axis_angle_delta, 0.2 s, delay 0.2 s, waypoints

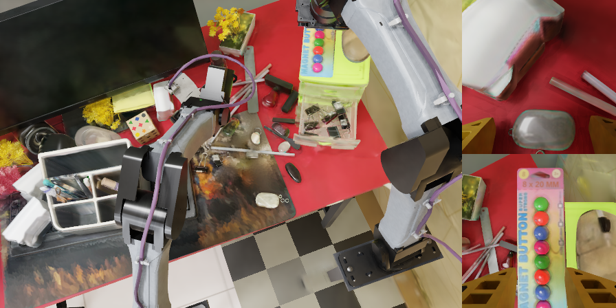R 430 -256 290, 47 -24 -85, -46 -89 -1, 32. L 493 50 25, 63 33 -70, 47 -88 1, 67. Camera 0 3 865, 37 -2 -93, -32 -94 -11

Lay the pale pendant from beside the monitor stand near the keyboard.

right position: -0.1 0.0 0.0; rotation: -0.05 -0.99 0.15 0.4; gripper: 3.3
left position: -0.5 -0.3 -2.0; rotation: 0.27 0.45 -0.85 3.7; gripper: 6.7
